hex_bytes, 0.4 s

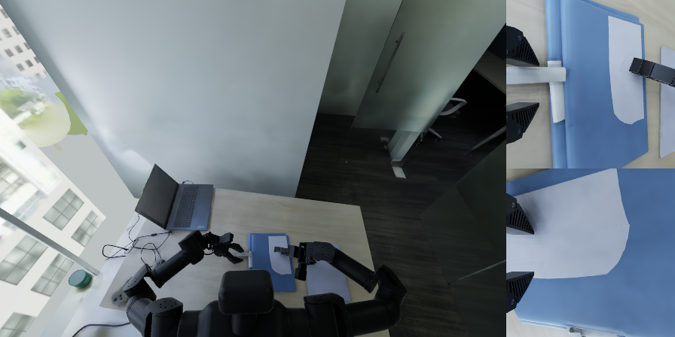R 163 1221 481, -46 80 37, -86 -51 3, 44. L -55 1223 452, 67 74 -2, -3 0 -100, 44. Camera 1254, 1 74 68, 100 -1 0

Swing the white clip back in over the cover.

7F880180380080080094A8AC9D7897818867752960
